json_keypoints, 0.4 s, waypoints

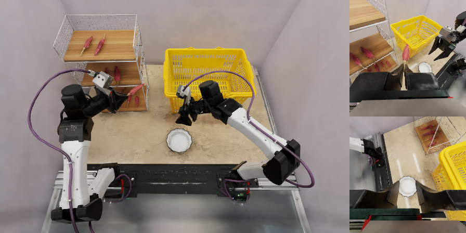R 235 -7 238, 13 85 -50, 96 -23 -15, 52. L 257 213 361, 76 -61 -23, -61 -79 10, 4. Camera -162 17 957, 48 -1 -88, 0 -100 1
{"right": {"points": [219.5, -110.0, 298.1, 200.7, 1.0, 243.1, 269.6, -15.8, 232.4]}, "left": {"points": [165.9, 286.6, 388.3, 249.2, 203.3, 362.3, 264.1, 222.6, 359.8]}}

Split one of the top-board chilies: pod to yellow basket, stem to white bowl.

{"right": {"points": [236.6, -117.2, 287.0, 197.6, -16.3, 223.7, 269.8, -14.8, 222.8]}, "left": {"points": [198.6, 254.5, 304.5, 230.0, 140.5, 280.8, 251.4, 148.8, 280.5]}}
